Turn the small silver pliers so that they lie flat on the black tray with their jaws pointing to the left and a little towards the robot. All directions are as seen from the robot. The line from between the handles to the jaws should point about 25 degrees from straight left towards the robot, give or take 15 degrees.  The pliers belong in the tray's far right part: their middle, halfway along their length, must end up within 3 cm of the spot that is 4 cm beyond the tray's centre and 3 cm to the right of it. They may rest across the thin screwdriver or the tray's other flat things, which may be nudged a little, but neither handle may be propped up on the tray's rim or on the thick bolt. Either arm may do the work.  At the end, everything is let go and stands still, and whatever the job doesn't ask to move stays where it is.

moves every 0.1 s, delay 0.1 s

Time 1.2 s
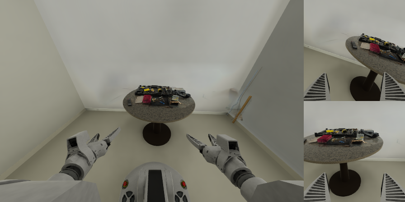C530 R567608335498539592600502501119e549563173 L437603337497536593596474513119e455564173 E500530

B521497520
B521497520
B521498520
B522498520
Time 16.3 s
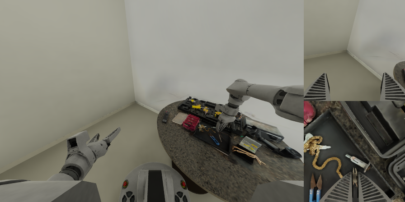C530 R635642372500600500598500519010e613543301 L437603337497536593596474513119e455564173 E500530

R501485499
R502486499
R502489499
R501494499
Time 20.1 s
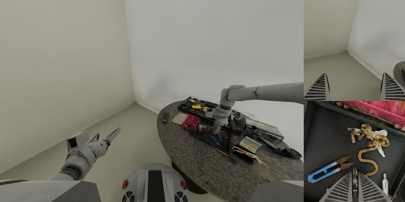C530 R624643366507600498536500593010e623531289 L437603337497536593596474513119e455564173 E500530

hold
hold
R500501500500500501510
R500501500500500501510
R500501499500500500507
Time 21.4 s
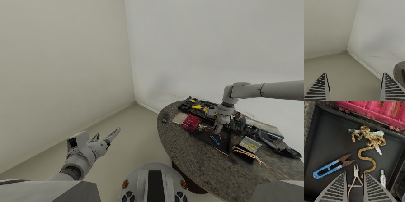C530 R625635365501600498538501593053e625529286 L437603337497536593596474513119e455564173 E500530

R516469498505507509540
R515476498505508508540
R512481499505508508539e506494484
R506489499503504505525e503493491
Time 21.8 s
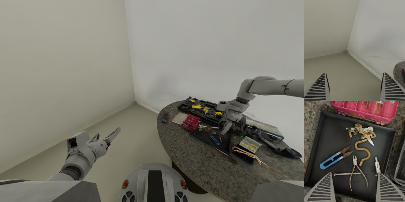C530 R630628363491600503546501589102e628528279 L437603337497536593596474513119e455564173 E500530

R503490507503501501511
R499496505
hold
hold
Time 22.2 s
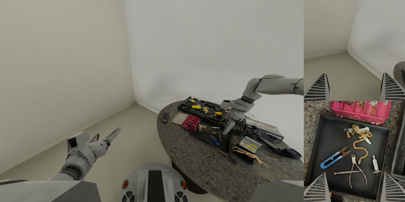C530 R632625364489599506548500587119e629527277 L437603337497536593596474513119e455564173 E500530

hold
hold
hold
hold
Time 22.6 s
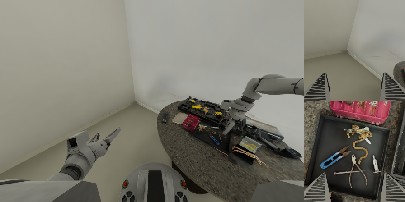C530 R631625364489599506548500588119e629527277 L437603337497536593596474513119e455564173 E500530

hold
hold
hold
hold
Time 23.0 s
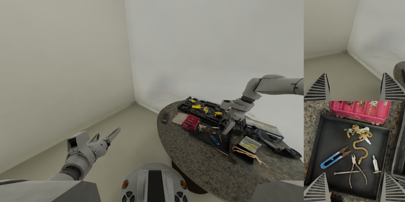C530 R631625364489599506548500588119e629527277 L437603337497536593596474513119e455564173 E500530

hold
hold
hold
hold
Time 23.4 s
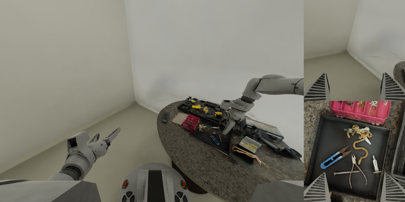C530 R631625364489599506548500588119e629527277 L437603337497536593596474513119e455564173 E500530

done
